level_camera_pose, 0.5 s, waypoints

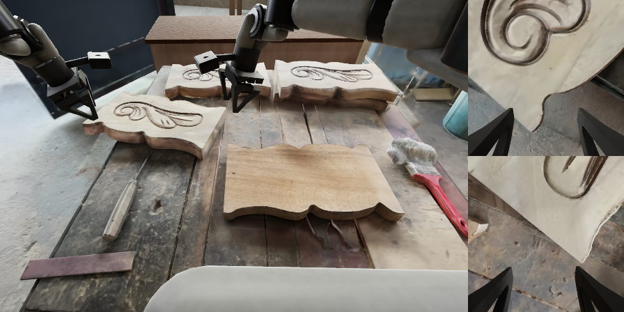R -3 324 494, -27 96 -11, -40 -1 92, 57. L -347 334 474, 23 97 12, 47 0 -88, 56. Base. Camera 407, 1 72 69, 100 -1 0
R499581374473596489460499592057 L413584368523597512547500412056 B500500500

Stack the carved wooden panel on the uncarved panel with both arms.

R492582379474595486450499586058 L406584371521597515558500419057
